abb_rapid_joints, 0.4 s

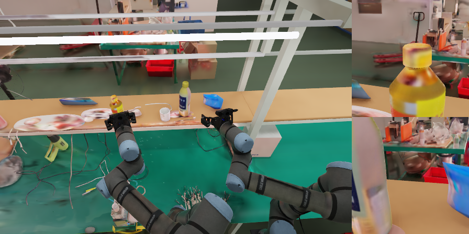R joints -28 -78 -109 -15 48 17, 528 2 563, 92 29 -27, 28 -96 -4, 87. L joints -42 -68 -115 -9 61 6, 516 490 603, 93 31 -17, 31 -95 0, 88. Camera -226 238 1286, 71 -5 -70, -7 -100 0
T_ROB_R: MoveAbsJ [-28.3,-78.4,-108.7,-14.6,48.0,17.2], vmax, fine, tool0;
T_ROB_R: g_MoveTo 86.9;
T_ROB_L: MoveAbsJ [-41.7,-67.8,-115.0,-9.1,60.9,5.6], vmax, fine, tool0;
T_ROB_L: g_MoveTo 87.6;

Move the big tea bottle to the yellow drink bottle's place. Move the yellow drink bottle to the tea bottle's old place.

T_ROB_R: MoveAbsJ [-29.7,-96.4,-99.3,15.4,51.6,0.0], vmax, fine, tool0;
T_ROB_R: g_MoveTo 87.6;
T_ROB_L: MoveAbsJ [-41.9,-68.0,-115.1,-8.2,61.2,5.2], vmax, fine, tool0;
